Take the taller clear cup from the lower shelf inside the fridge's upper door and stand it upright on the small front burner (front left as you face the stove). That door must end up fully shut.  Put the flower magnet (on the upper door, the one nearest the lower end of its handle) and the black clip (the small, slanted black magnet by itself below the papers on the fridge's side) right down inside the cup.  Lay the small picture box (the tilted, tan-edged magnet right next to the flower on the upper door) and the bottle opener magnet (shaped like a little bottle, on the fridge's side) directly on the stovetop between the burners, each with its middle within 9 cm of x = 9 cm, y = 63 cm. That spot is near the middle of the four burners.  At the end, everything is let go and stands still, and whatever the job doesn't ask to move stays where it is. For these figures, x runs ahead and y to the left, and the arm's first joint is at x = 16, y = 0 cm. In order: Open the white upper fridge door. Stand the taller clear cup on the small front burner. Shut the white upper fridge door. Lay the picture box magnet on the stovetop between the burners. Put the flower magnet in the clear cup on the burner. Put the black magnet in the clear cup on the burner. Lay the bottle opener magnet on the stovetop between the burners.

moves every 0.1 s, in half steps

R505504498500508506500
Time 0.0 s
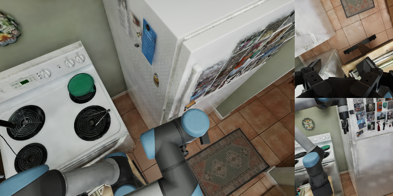C566 R527683278500600499509499400085

R512506496498514512500
R521510501502536524493
R530514506507554536493
R535512522519572544488
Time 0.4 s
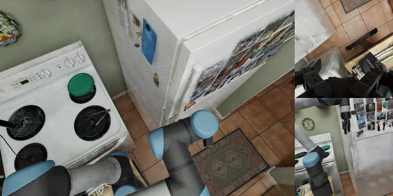C566 R530684278492600501497501400082

R536510538527586550488
R538504551534592554489
R537502559540594556490
R537498564543594559489
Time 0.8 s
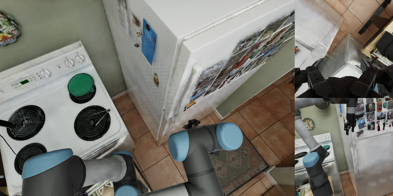C566 R534685283475595520460509409071

R537496565546594562489
R530500572548588565488
R524504578547582567489
R504520586544568564491
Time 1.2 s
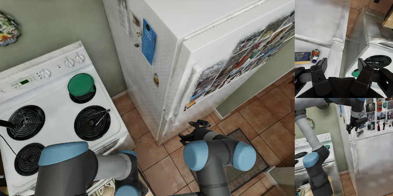C566 R538685292465580549428510432060

R490534592537554559492
R474544588529538546500
R466552581520524534500
R467548565511514523500
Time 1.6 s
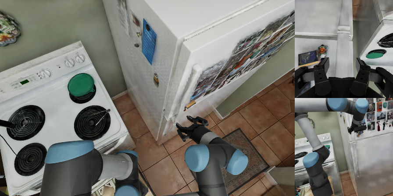C566 R536689302461565566415503447054

R470542551506506513500
R478530533504504508500
R485522520
R489514509
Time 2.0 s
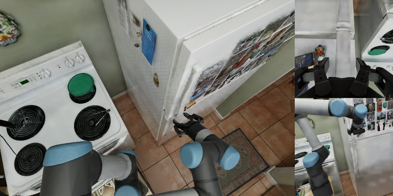C566 R534692307461562568414501449054

R492510506
R493508502
R495506502
R496504501
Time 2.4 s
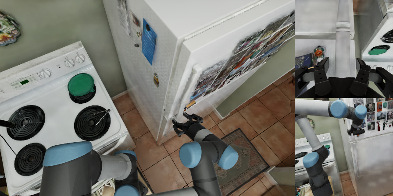C566 R533693308460561568414501449054

R496502501
hold
hold
hold
hold
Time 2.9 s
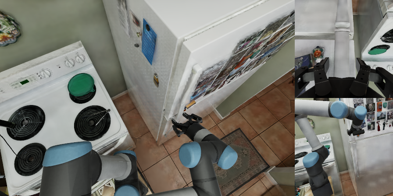C566 R532693308460561568414500449054

R503498499498500499483
R504500499498500499483
R504500499498500499478
R504498499500498500478
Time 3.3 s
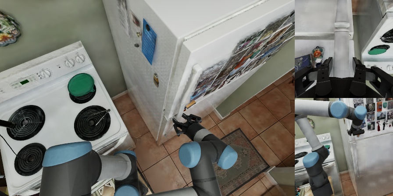C566 R532693308460562568414500450039

R504498499500498500486
R505498498500500500490
R512500489500498500490
R516500478500496500491
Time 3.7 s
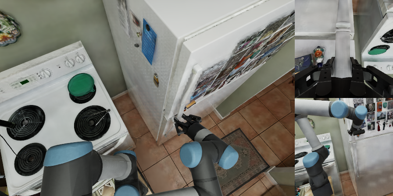C566 R533693307460561568414500449030

R500500500500500500494
R500500500500500500494
R498500506500500500494
R498500506
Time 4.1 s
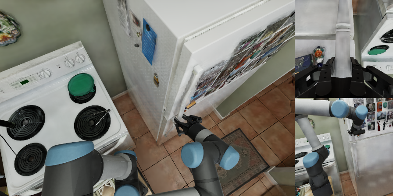C566 R533693307459561568414500449030

hold
hold
hold
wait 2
R508500490500500500470
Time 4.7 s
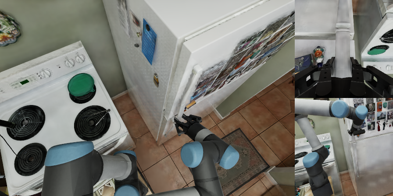C566 R533693307459561568414500449030

R515502482
R530502462500494500490
R542500445500490500490
R562500418500484500490
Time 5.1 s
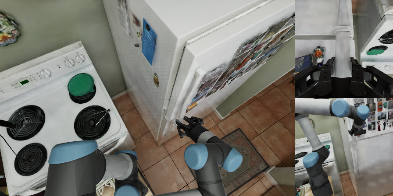C566 R536693304458561567415500447030

R579500398500480500490
R601500376501478498490
R617500360501476498490
R632500355501478498490
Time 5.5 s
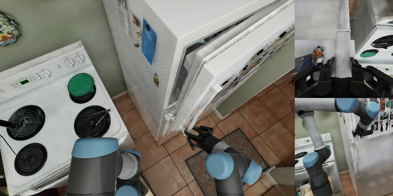C566 R546693290452561563420499439030

R642500352501482498490
R649500354501488498490
R654500358501492498490
R660500365
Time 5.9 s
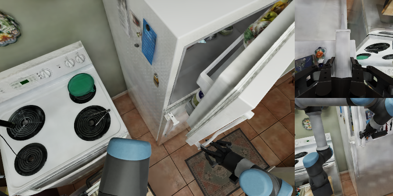C566 R563693273448562559425499434030

R663500370
R669500378501496498490
R671500383
R675500389
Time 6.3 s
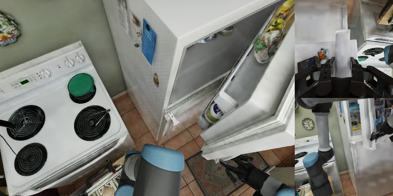C566 R582693258447562558426499433030

R679500396
R683500404501498498490
R685500411
R679500422501496498490
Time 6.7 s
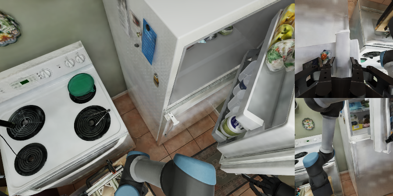C566 R603693245446562557427499432030

R672502430
R648502445
R626502459
R586502477
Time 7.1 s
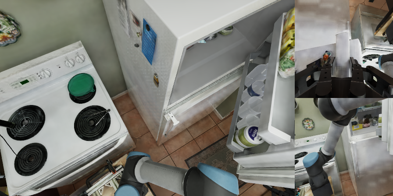C566 R621692237445562556428499431029

R554502489
R530502500
R516502503
R511502506
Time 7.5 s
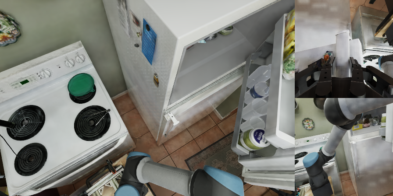C566 R626692236446562556428499431029

R508502507
R506502508
R506502508
R506502508
R506502508
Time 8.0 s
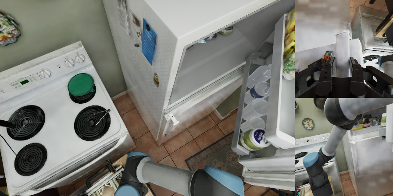C566 R626692235446562556428499431029

R506502508503500499531
R506502508503500499531
R504502508503500499531
R504502508503500499531
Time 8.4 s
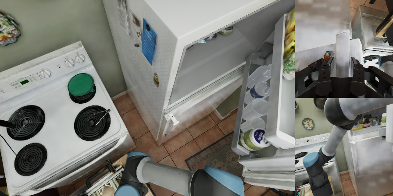C566 R626692236446562556428499431043

R508504496501500498525
R510504484500502500510
R514502454492504497500
R513502424486506493500
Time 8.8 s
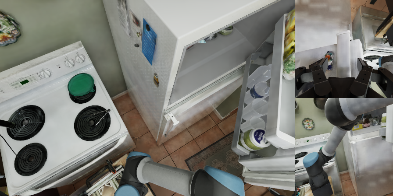C566 R627692234446563556427500431060

R497500398468512487500
R479498381454516480500
R445492382441518474500
R415488389433520467500
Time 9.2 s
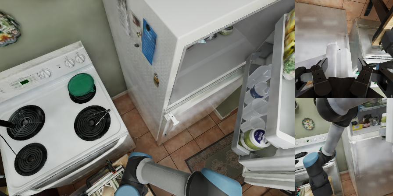C566 R625692222454575548424494436060

R386484406433520456505
R366480422433518448505
R349478446439514437507
R340478467444510428507
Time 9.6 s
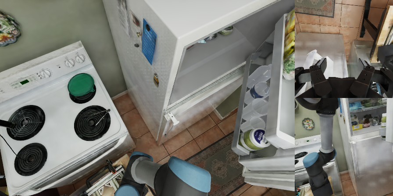C566 R611690212474593527418494443065

R337482499449500419505
R337488527451490414500
R345492570453472414500
R353496602451456416500
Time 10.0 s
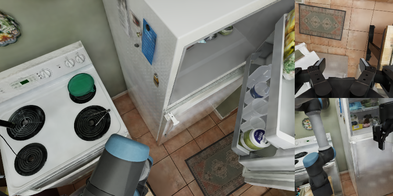C566 R592688215508599507421510439069

R375490643451436428500
R395484671449420438500
R420472697450410449505
R438462711451404458505
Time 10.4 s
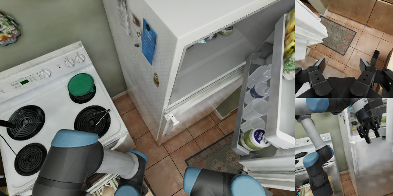C566 R579686235535593494448514416069

R460452723452404462507
R475444728455406464507
R494438733461416459500
R511436734467422455500
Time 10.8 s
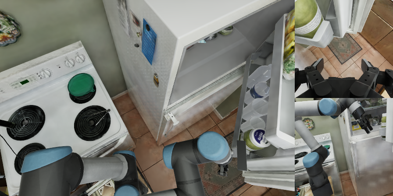C566 R576679262552585494486502401076

R531434730478434446500
R547432727487444439500
R562436707499456434505
R575438688509466431505
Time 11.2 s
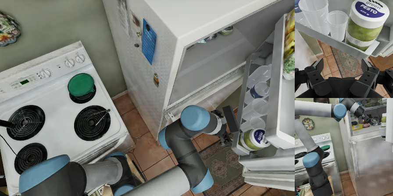C566 R581672289571570504510495401076

R590446658518476430507
R603452632521482431507
R614460598521486433500
R625468572520490435500
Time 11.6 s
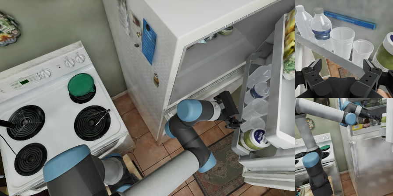C566 R593666307587546516519499402083

R612480544515494444500
R597488527511496455500
R568494513507500468500
R543498504504500482500
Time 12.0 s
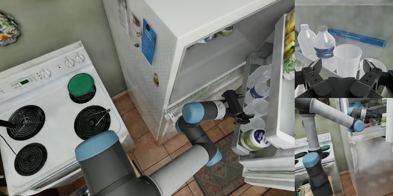C566 R605664311594527520521500402083

R523498500501500490500
R513500498
R508500496
R506500496
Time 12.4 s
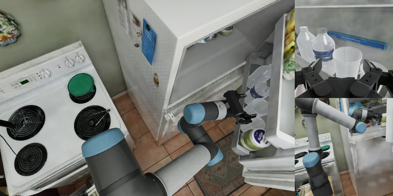C566 R607664311595524520521500402083

R505500498
hold
hold
hold
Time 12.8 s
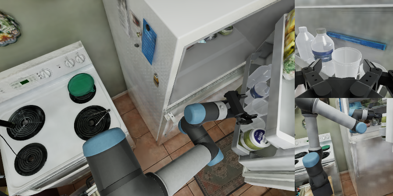C566 R608664311595524520521500402083

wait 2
R509504499
R520508498
R540516499
R559522499
R570524501
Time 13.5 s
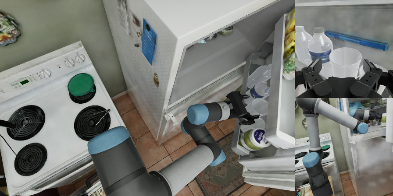C566 R612665311595524520521500402083

R575524504
R568520506
R557516507
R540510505
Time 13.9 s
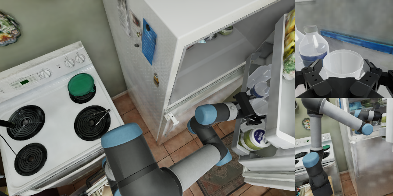C566 R620668311595524520521500402083

R526506505
R516504503
R508502501
R504502501500502500460
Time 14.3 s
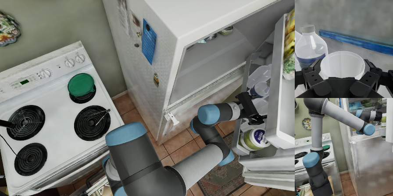C566 R622668312595524520521500402083

R502500501500502500460
R500500500500502500460
hold
R495492502501500496460
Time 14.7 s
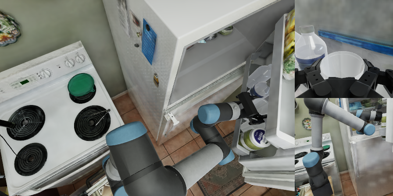C566 R623668312595524519520500402077

R490484503503498492460
R484464505505498485460
R477446507505498479490
R472428507504500476490
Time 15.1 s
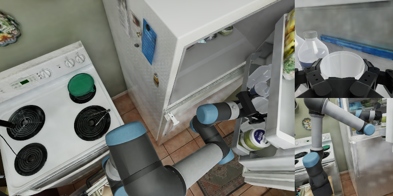C566 R621665312596519520520500402077

R470416507505504474490
R468408506503510478490
R467404504505514480490
R452410505502516488490
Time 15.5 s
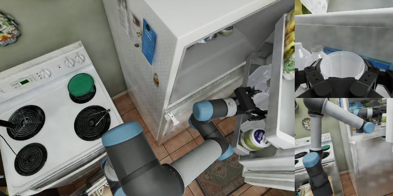C566 R618655313598510517517500401077

R439420506501516496490
R413438508500512506490
R394454508499508516490
R368472502497500522490
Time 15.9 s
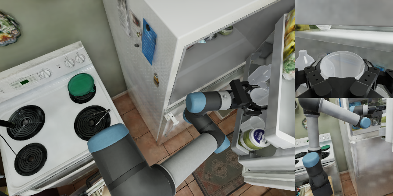C566 R609648314599511512512500401077

R352488494497494527490
R336506473496490524490
R325520455497486520490
R321534437497486514490
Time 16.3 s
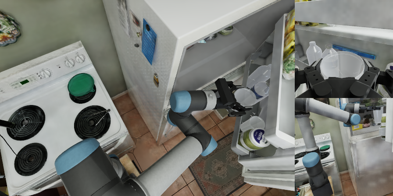C566 R591647312597521515515500401077

R322544422499484508490
R347544429500486506490
R376540436499488502490
R416528456499492502490
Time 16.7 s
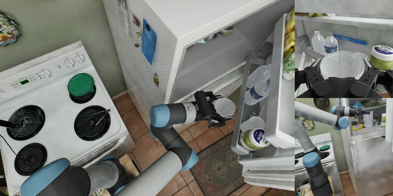C566 R572652304595524520520500402077

R446518473
R469510485
R484506492
R489504496
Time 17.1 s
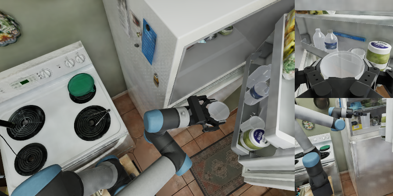C566 R568653302595524521522500402077

R492502497
R494502498
hold
hold
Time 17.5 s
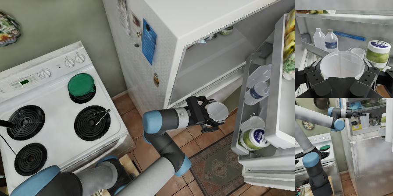C566 R567654301595524521522500402077

hold
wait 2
R479516495501506498490
R455532491499510497490
R402560483500514494490
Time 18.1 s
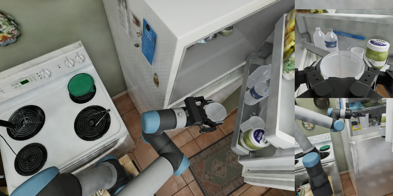C566 R565655301595524520521500402077

R359582479500514494490
R322594482501506492490
R300600486503498492490
R286600495502484494490
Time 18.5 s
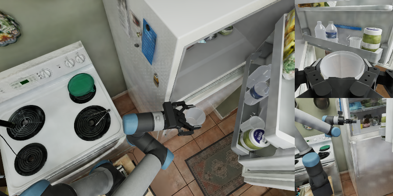C566 R545666299596521517518499402077

R279600503501472496490
R276596512503458499490
R275594522502446501490
R273590532501432504490
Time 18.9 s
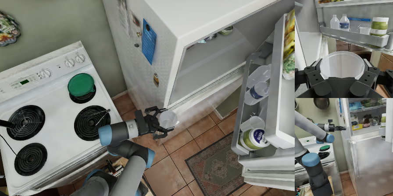C566 R518677301593520532533500406077

R271586540498422506490
R268580548498410506490
R266574553496404507490
R261564556496398505490
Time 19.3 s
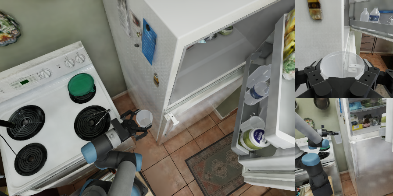C566 R490687307575522562564500423077

R259556557496396505490
R254546551497394503490
R250538546497392503490
R247530534497392501490
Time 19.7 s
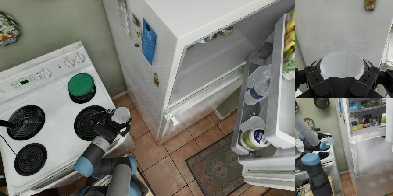C566 R461693314540525588591501458077

R244524525498392499490
R242518511501392498490
R242514501501392498490
R243514486503392499490
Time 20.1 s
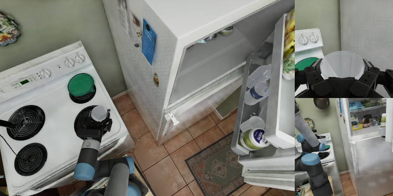C566 R430696316498525597600500502077

R244512476503392499490
R247514462502390501490
R250518453500390500490
R255524437498388499490
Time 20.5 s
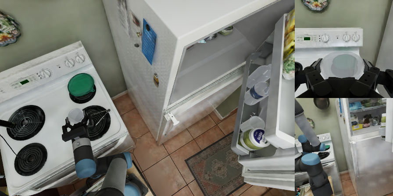C566 R399698313455525586589500546077

R258530428498388499490
R265540413497384497490
R271548403497384497490
R280556389497380497490
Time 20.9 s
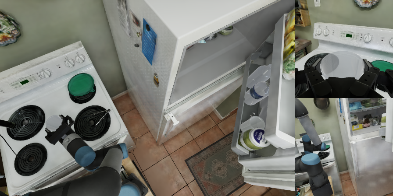C566 R370702303421527555557500582077

R287564381499380497490
R297570371500380500490
R304576363499380502490
R313584360501384504490
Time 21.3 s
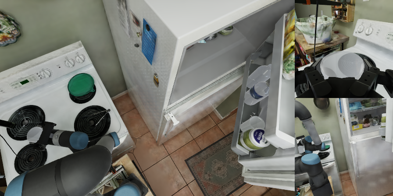C566 R345711288405528509510500600077

R318590358500390506490
R336596368500402506490
R350602377498416506490
R384600406499438504490
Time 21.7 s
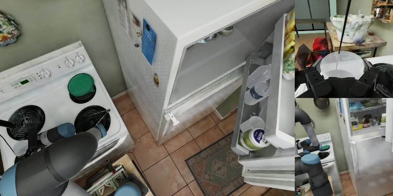C566 R325722272409527469468500595077

R414596430499456504490
R447582457499474502490
R470568475499484502490
R483548488500492500490
